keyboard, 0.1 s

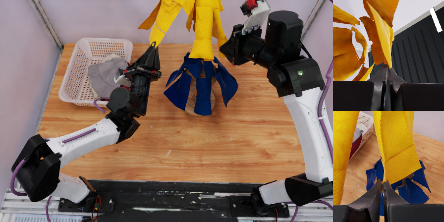R 151 537 513, -52 32 79, 85 14 50, 6. L -51 537 518, 14 -36 92, -72 -67 -15, 2. Camera 962, -2 87 50, 100 2 0

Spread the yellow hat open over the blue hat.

R> d4 f6 s1 i1 l1 x6 L> d4 f8 w1 i1 l1 x2
